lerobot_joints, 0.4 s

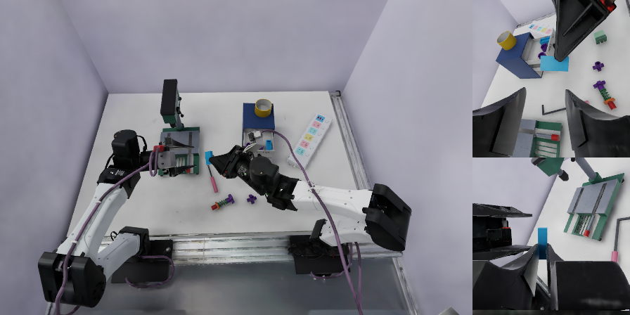R joints 61 71 39 26 18 51, 226 44 255, 73 67 -10, 40 -54 -74, 12. L joints -9 54 40 -9 67 47, 234 120 257, 21 -97 -15, -90 -13 -42, 55. Camera -184 -2 954, 51 -2 -86, -3 -100 1
{"right_j1.pos": 60.7, "right_j2.pos": 71.3, "right_j3.pos": 38.7, "right_j4.pos": 26.4, "right_j5.pos": 17.9, "right_j6.pos": 50.7, "right_grip.pos": 13, "left_j1.pos": -8.7, "left_j2.pos": 54.2, "left_j3.pos": 39.6, "left_j4.pos": -8.8, "left_j5.pos": 67.2, "left_j6.pos": 47.0, "left_grip.pos": 64}

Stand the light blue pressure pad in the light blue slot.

{"right_j1.pos": 60.7, "right_j2.pos": 71.5, "right_j3.pos": 38.6, "right_j4.pos": 26.2, "right_j5.pos": 17.9, "right_j6.pos": 50.8, "right_grip.pos": 0, "left_j1.pos": -8.3, "left_j2.pos": 53.8, "left_j3.pos": 39.9, "left_j4.pos": -12.1, "left_j5.pos": 69.3, "left_j6.pos": 49.0, "left_grip.pos": 65}
